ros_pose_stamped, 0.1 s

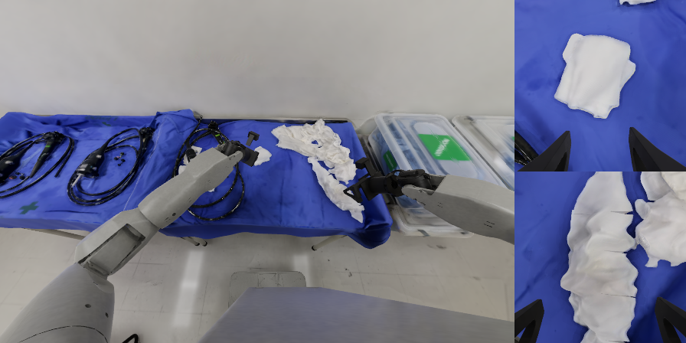R 464 -324 128, 42 26 -87, 53 -85 1, 88. L 644 91 93, 51 -32 -80, -53 -85 0, 47. Camera 160 62 716, 54 0 -84, 0 -100 -1
right_pose: {position: {x: 0.4638, y: -0.3241, z: 0.1285}, orientation: {x: -0.929, y: -0.268, z: -0.245, w: 0.067}}
right_gripper: {position: 0.0885}
left_pose: {position: {x: 0.6443, y: 0.0909, z: 0.0932}, orientation: {x: 0.912, y: -0.264, z: 0.304, w: 0.086}}
left_gripper: {position: 0.0465}

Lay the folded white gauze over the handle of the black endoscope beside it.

right_pose: {position: {x: 0.4639, y: -0.3241, z: 0.1286}, orientation: {x: -0.929, y: -0.268, z: -0.245, w: 0.067}}
right_gripper: {position: 0.0900}
left_pose: {position: {x: 0.6969, y: 0.1016, z: 0.0832}, orientation: {x: 0.926, y: -0.285, z: 0.241, w: 0.060}}
left_gripper: {position: 0.0402}
